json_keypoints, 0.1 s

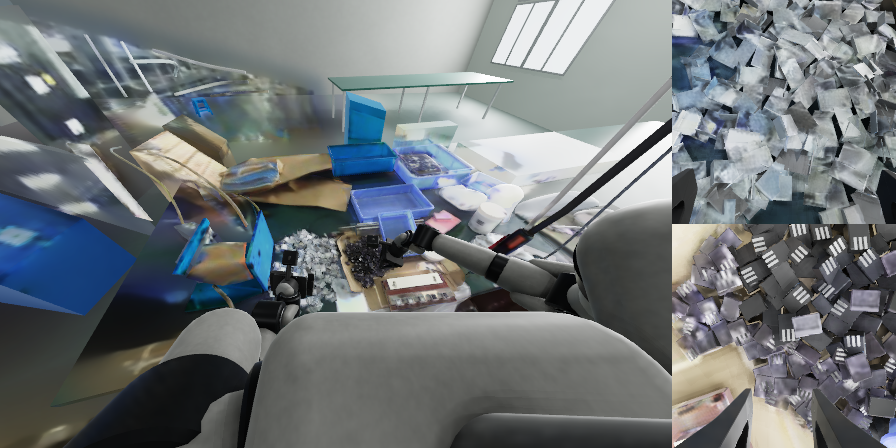R 458 -119 70, 3 34 -94, 98 -22 -4, 29. L 387 191 104, 76 -7 -65, -9 -100 0, 89. Base. Camera 62 60 694, 70 0 -72, 0 -100 0
{"right": {"points": [453.8, -159.4, 182.5, 433.7, -113.6, 70.7, 481.5, -124.3, 68.5]}, "left": {"points": [296.1, 199.5, 181.2, 382.4, 137.0, 103.7, 392.3, 245.6, 103.8]}, "base": [0.0, 0.0, 0.000]}

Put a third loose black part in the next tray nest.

{"right": {"points": [470.7, -138.0, 181.4, 448.1, -94.1, 69.3, 497.3, -98.2, 68.6]}, "left": {"points": [295.9, 199.5, 181.0, 382.2, 136.9, 103.4, 392.1, 245.6, 103.6]}}
